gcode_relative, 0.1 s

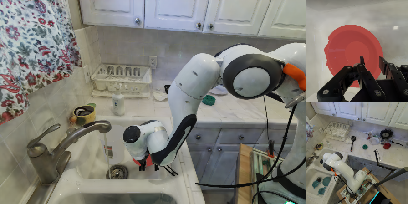R 575 66 -138, 4 -39 -92, -49 79 -36, 35. Camera 312 532 569, 39 -76 -51, -87 -49 6

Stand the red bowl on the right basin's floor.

G91 G1 X-1.3 Y1.4 Z19.3 A0.6 B-0.1 C0.0 S34.6
